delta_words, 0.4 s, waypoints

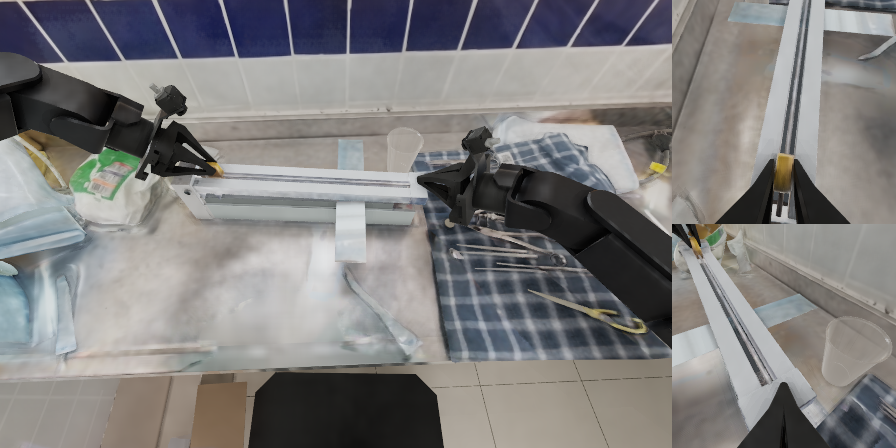R 147 403 324, -77 38 52, 56 -1 83, 0. L -216 379 338, 72 69 7, 10 0 -99, 14. Base. Camera 503, -1 86 51, 100 1 0

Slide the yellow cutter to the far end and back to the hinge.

R left 3 down 10 near 5 tipnear 1 tipright 1 L left 20 away 1 ccw 1 close 5 B500500500
